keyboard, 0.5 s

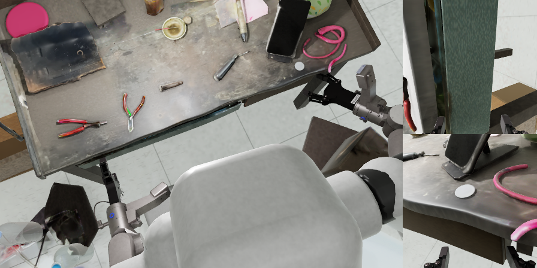R 335 1098 387, -76 37 54, 63 22 74, 70. L -264 1102 132, -32 50 80, 19 86 -47, 70. Camera 1050, 0 98 21, 100 0 0

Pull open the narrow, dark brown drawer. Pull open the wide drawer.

R> a7 w16 L> a7 f6 w15
